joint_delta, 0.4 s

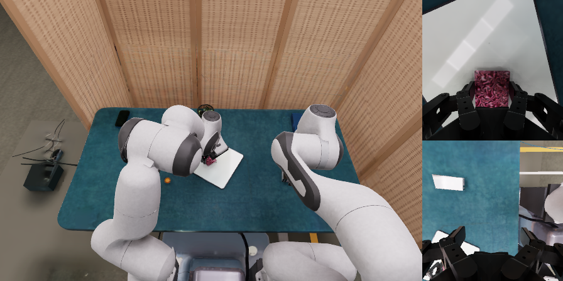R joints 1 -39 0 -155 0 112 45, 316 -247 293, -7 1 -100, -100 -1 7, 85. L joints -21 27 0 -126 1 153 72, 514 61 28, -1 1 -100, -66 75 1, 52. Camera -148 37 1136, 57 2 -82, 7 -100 3

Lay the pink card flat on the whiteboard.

L506504493501498505503460
